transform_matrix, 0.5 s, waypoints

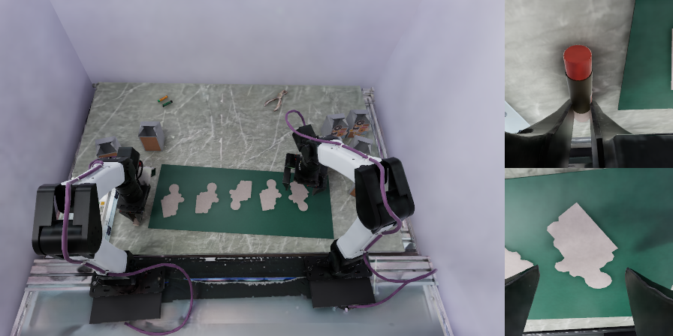R 259 -228 38, 14 -3 -99, -23 -97 0, 86. L 195 303 17, -2 0 -100, -18 -98 0, 17. Camera -160 24 952, 48 -9 -87, -8 -100 6
right matrix: 0.963 -0.233 0.137 0.259 -0.231 -0.972 -0.030 -0.228 0.140 -0.003 -0.990 0.038; gripper: 0.086
left matrix: 0.983 -0.182 -0.019 0.195 -0.182 -0.983 0.000 0.303 -0.019 0.004 -1.000 0.017; gripper: 0.017

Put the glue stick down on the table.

right matrix: 0.964 -0.234 0.130 0.255 -0.232 -0.972 -0.029 -0.229 0.133 -0.002 -0.991 0.014
left matrix: 0.983 -0.180 -0.026 0.195 -0.180 -0.984 0.001 0.302 -0.026 0.003 -1.000 0.017; gripper: 0.000
